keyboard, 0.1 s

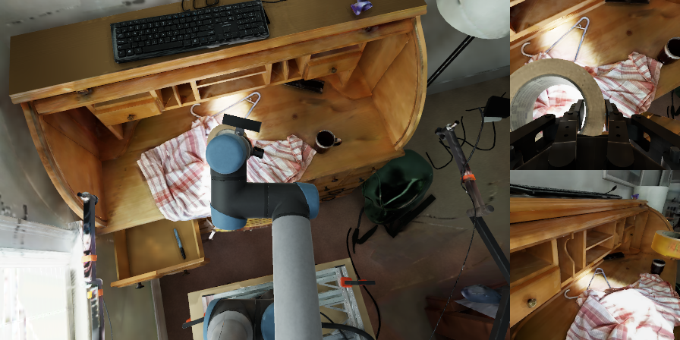R -35 763 335, 8 90 44, 97 3 -24, 24. Camera 1260, 0 94 33, 100 0 0

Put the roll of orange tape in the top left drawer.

> a4 f3 s3 x24
